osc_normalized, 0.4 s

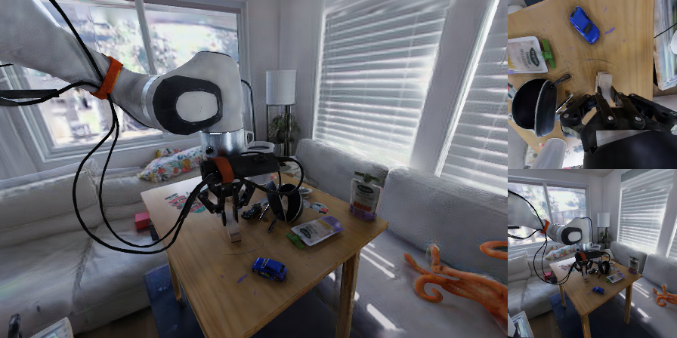R 455 -34 53, 1 -1 -100, -91 41 -1, 25. Camera 199 -385 355, 64 66 -38, 71 -70 -3

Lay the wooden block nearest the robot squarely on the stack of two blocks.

[0.001, 0.000, -0.009, 0.000, 0.000, 0.000, 1.00]
